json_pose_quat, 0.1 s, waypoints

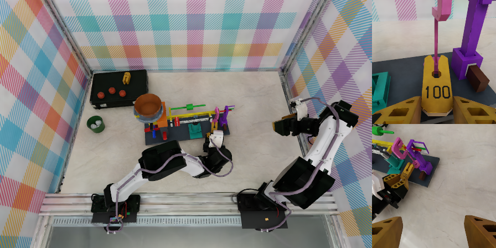R 256 -355 241, 54 54 -64, 51 -82 -26, 57. L 305 -126 45, 98 -10 -20, -10 -100 0, 27. Camera -163 1 960, 50 1 -87, -1 -100 -1
{"right": {"position": [0.256, -0.355, 0.241], "rotation": [0.225, -0.885, -0.197, -0.357], "gripper": 0.057}, "left": {"position": [0.305, -0.126, 0.045], "rotation": [0.031, 0.774, -0.037, 0.632], "gripper": 0.027}}

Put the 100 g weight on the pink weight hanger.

{"right": {"position": [0.257, -0.355, 0.241], "rotation": [0.223, -0.885, -0.197, -0.358], "gripper": 0.058}, "left": {"position": [0.312, -0.127, 0.047], "rotation": [0.033, 0.773, -0.035, 0.632], "gripper": 0.000}}
